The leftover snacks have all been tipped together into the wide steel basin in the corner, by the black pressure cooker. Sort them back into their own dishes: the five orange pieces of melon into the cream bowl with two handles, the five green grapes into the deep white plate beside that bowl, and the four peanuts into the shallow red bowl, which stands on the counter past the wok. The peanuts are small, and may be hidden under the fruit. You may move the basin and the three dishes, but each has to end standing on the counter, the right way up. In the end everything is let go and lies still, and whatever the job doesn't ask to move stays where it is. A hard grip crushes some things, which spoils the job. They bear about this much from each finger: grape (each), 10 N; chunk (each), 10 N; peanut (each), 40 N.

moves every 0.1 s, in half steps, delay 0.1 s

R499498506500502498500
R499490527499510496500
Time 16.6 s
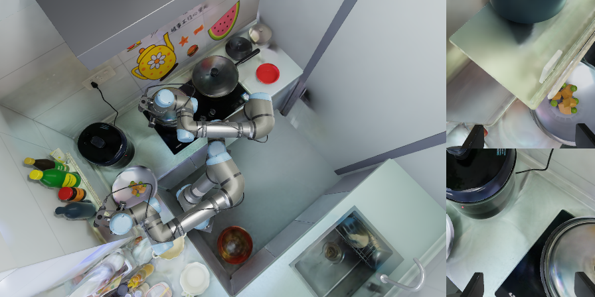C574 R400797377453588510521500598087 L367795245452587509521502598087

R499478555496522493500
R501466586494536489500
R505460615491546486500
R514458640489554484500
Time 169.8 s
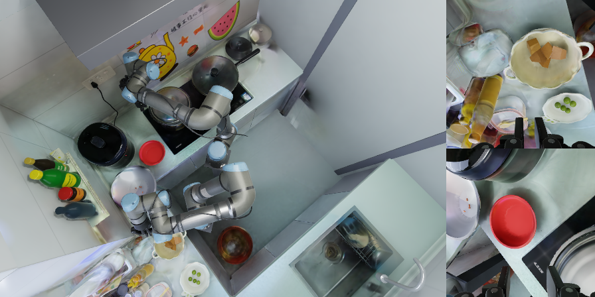C574 R380816399494588453511547587040 L402820220504587451597509523014

L444542534512516498500
L393584573525532495500
L355626618535544491500
L347656658543552489500
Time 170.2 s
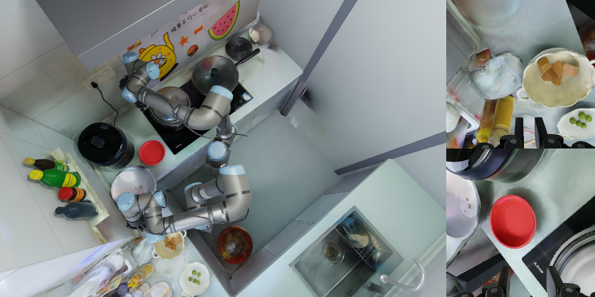C574 R380816399494588453511547587040 L386833232498593463600505508014

L362676692544556487500
L393678706546556486500
L430664696540550488500
L464634663532540489500
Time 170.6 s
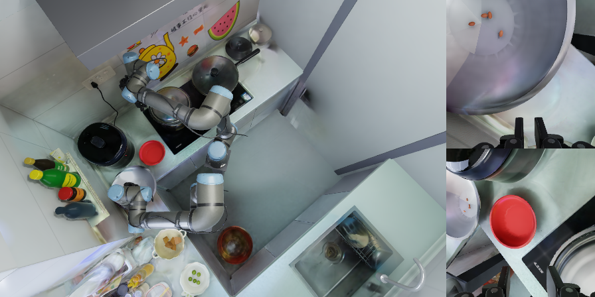C574 R380816399494588453511547587040 L364865268498600491596500473014

L487586605521526494500
L498540547509512496500
L500510510
hold
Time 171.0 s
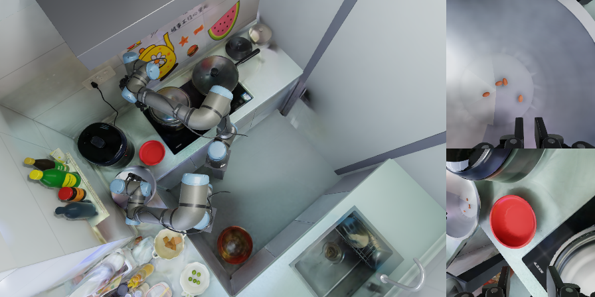C574 R380816399494588453511547587040 L362875281500600500593500462014

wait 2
L494530501
L484596503
L484652503
L494640501
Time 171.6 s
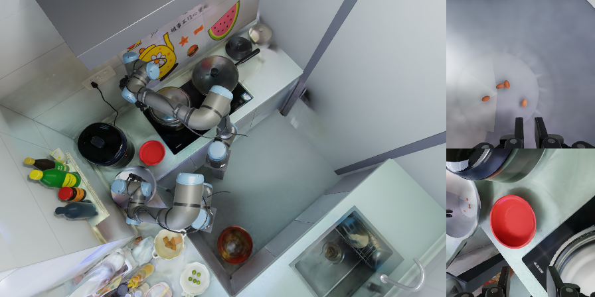C574 R380816399494588453511547587040 L360890281500600500593500462014

L502572502
L502518502
hold
hold
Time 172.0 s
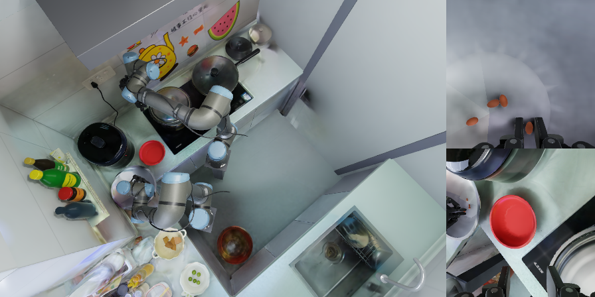C574 R380816399494588453511547587040 L360899281501600500593500462014

hold
L500500500500500500492
L500500500500500500492
L500500500500500500492
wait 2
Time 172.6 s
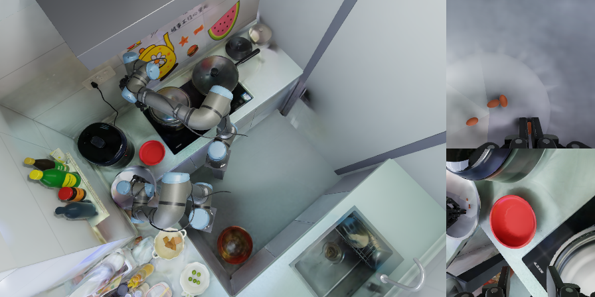C574 R380816399494588453511547587040 L360899281501600500593500462007

hold
L501478504
L501456506
L508420529492492502500
L516402550484486501500
L524396575478482502500
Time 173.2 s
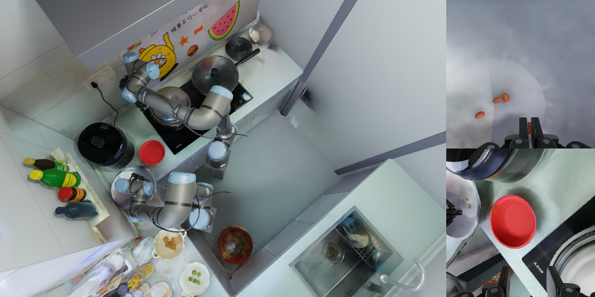C574 R380816399494588453511547587040 L362886286500600495594498466007

L526408585478482502500
L530420596478482502500
L533424601478482502500
L522456565486490501500
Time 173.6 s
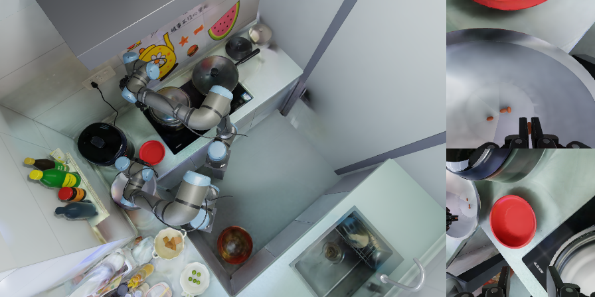C574 R380816399494588453511547587040 L367870303500598481597495478007

L508484527494496501500
L500504498
hold
hold
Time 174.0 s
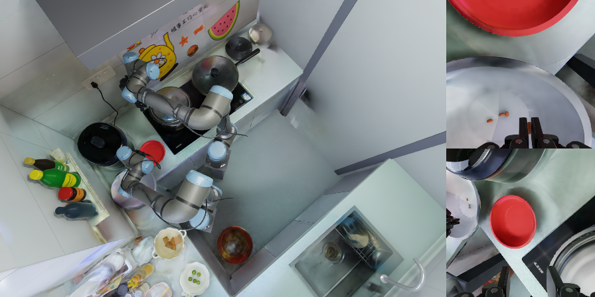C574 R380816399494588453511547587040 L368868306500598479598495480007

hold
L500514557508506500500
L514542687524520499500
L546566803538532496500
L544550722528524496500
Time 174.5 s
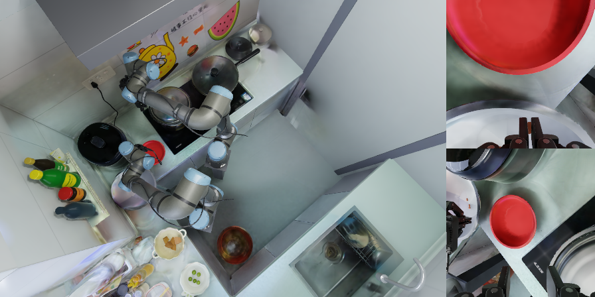C574 R380816399494588453511547587040 L371874335499600492595498469007

L543534648520516496500
L518514556508506498500
L515510544506504499500
hold
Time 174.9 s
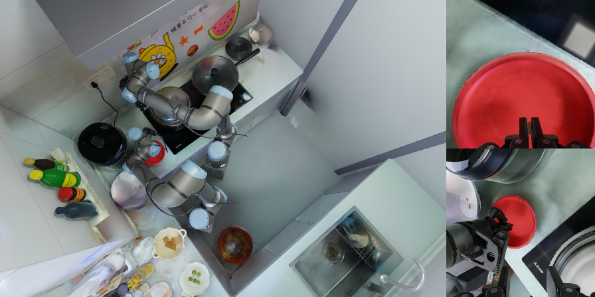C574 R380816399494588453511547587040 L376879353501600500593499463007

hold
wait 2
L498538502
L499612506
L503642504
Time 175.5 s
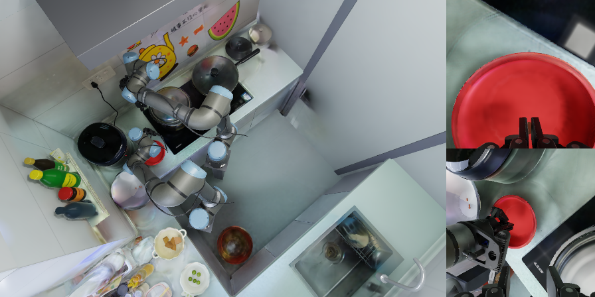C574 R380816399494588453511547587040 L376886354500600500593500463007

L506594501
L504528499
hold
hold
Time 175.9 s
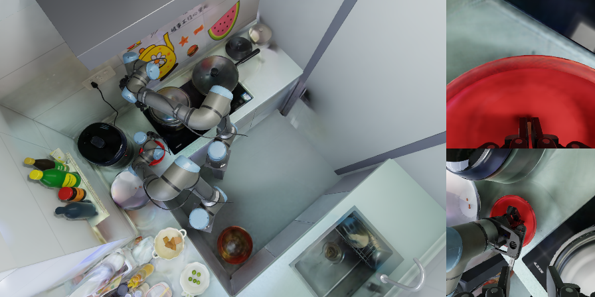C574 R380816399494588453511547587040 L376897354500600500593500463007

hold
L502502502500500500507
L500500500500500500507
L500500500500500500507
hold
L502478498
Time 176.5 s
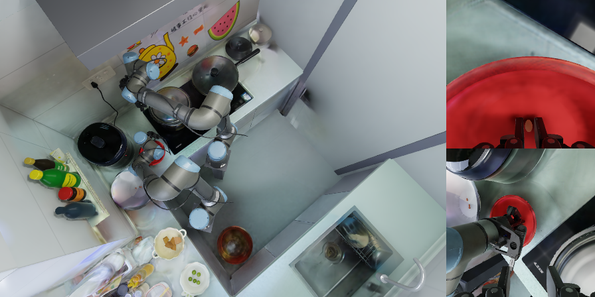C574 R380816399494588453511547587040 L377898354500600500593500463014

L501456494
L505420474502484502500
L507404456504468501500
L515400434504456501500
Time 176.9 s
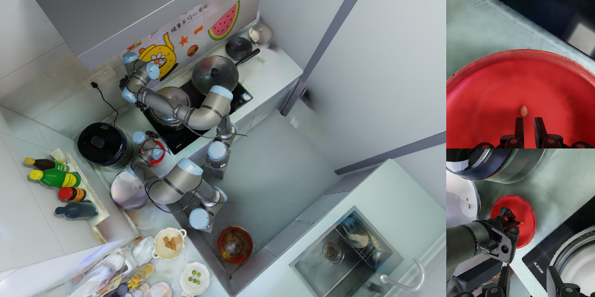C574 R380816399494588453511547587040 L378886350500600501596500471014

L517410423504456501500
L521420412504454501500
L520426408506454501500
L512454440504472499500
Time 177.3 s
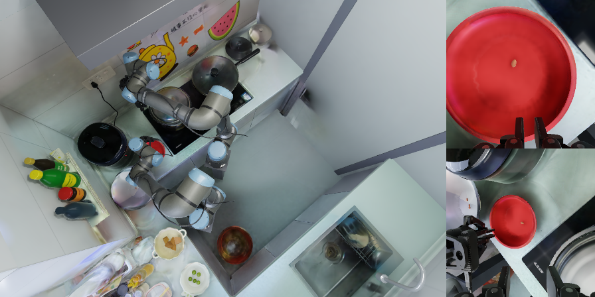C574 R380816399494588453511547587040 L381871335499600504600501500014

L505480474502490500500
hold
hold
L498500498500496500500
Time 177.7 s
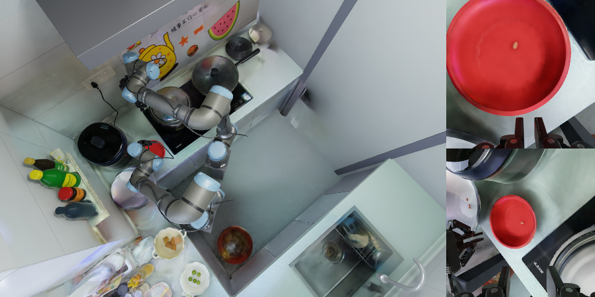C574 R380816399494588453511547587040 L382869331499600505600500505014

L490500492500488500500
L478502482500474500500
L466506472500462500500
L457508462500450498500
L451510453500442498500
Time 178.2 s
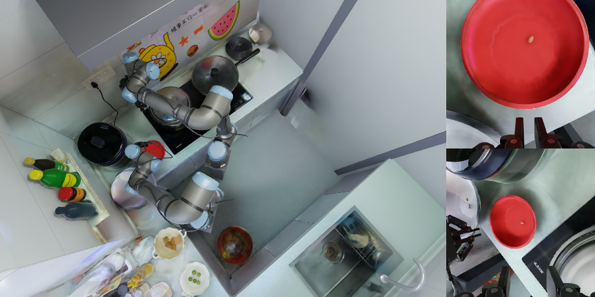C574 R380816399494588453511547587040 L377869327499600504596500526014

L448510443499432496500
L443510440498426498500
L441510432498422498500
L443512430498422498500
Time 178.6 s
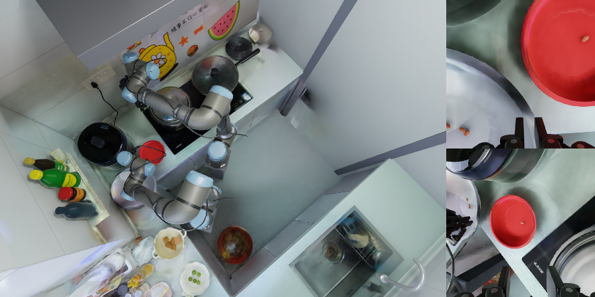C574 R380816399494588453511547587040 L367871316499600503575499567014

L442512426500420498500
L446512425500420498500
L450510427500424498500
L457510431498430498500
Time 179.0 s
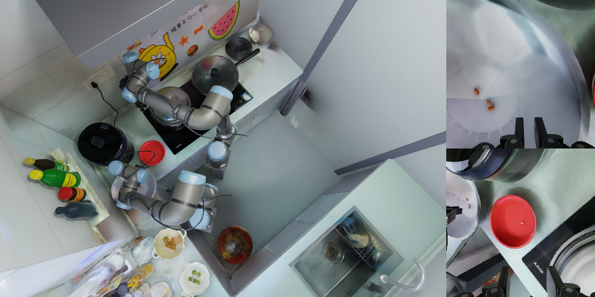C574 R380816399494588453511547587040 L357874302499600502533499595014

L462508436498436498500
L469508441498442498500
L475506450500452498500
L482506463500464498500
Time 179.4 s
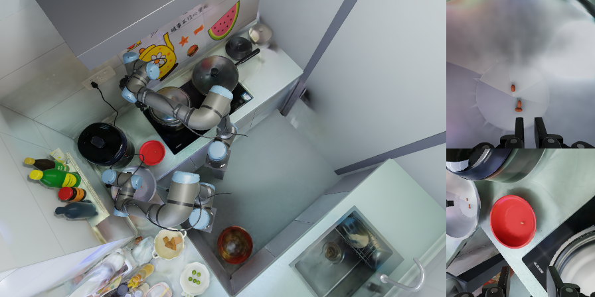C574 R380816399494588453511547587040 L351875291500600500495500600014

L489502478500480500500
L494500491500492500500
hold
hold
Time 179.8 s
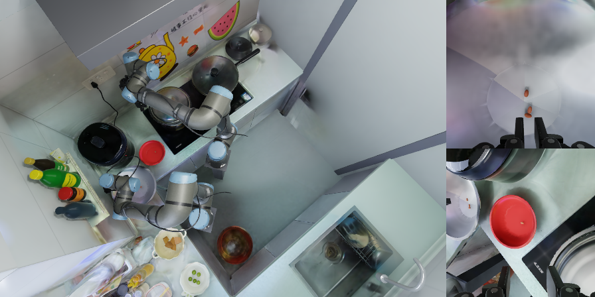C574 R380816399494588453511547587040 L349875288500600500487500599014

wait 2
L494530501
L488594500
L488650500
L496638499
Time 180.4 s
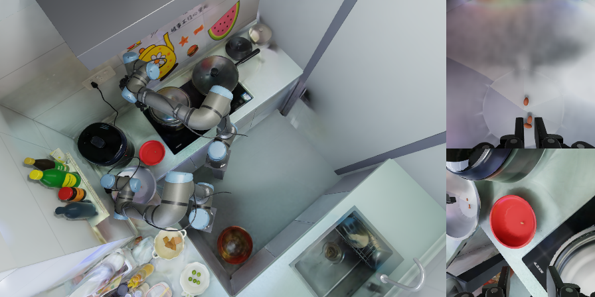C574 R380816399494588453511547587040 L348890289500600500486500599014

L500574500
L502520500
hold
hold
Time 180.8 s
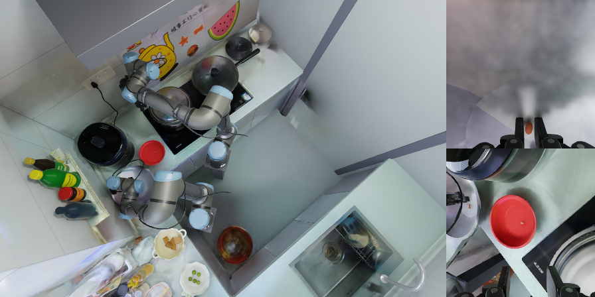C574 R380816399494588453511547587040 L348899288500600500486500599014

hold
L500500500500500500492
L500500500500500500492
L500498500500500500492
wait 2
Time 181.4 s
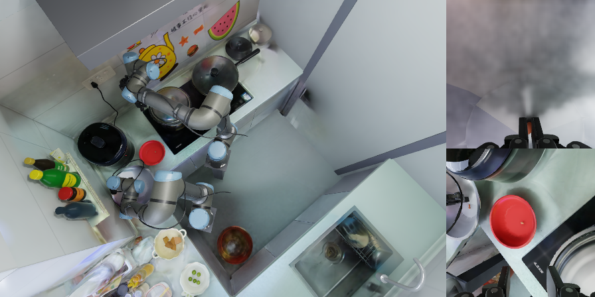C574 R380816399494588453511547587040 L348899288500600500486500599007

hold
L500478502
L503456504
L511426512500516500500
L521414520500532500500
L533410532500546500500
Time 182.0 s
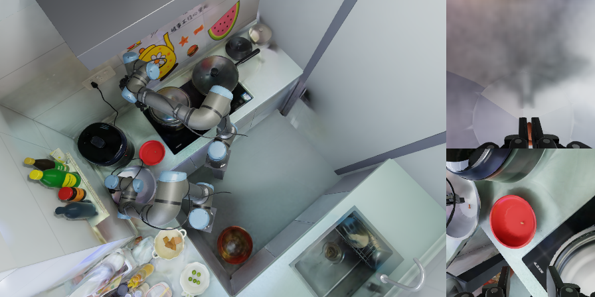C574 R380816399494588453511547587040 L350888290501600500495500600007

L541418539500546502500
L548426545500546502500
L553430548500544502500
L558436551500544500500
